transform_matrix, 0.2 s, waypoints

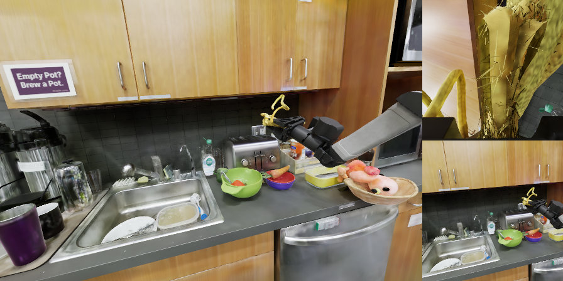R 549 161 329, 84 29 46, 49 -2 -87, 30. Camera -22 537 409, 96 -19 -21, -21 -97 -8
matrix: 0.244 0.487 0.839 0.549 -0.957 -0.022 0.290 0.161 0.159 -0.873 0.460 0.329; gripper: 0.030

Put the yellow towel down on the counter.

matrix: 0.243 0.368 0.898 0.507 -0.966 0.005 0.259 0.164 0.091 -0.930 0.356 0.309; gripper: 0.000
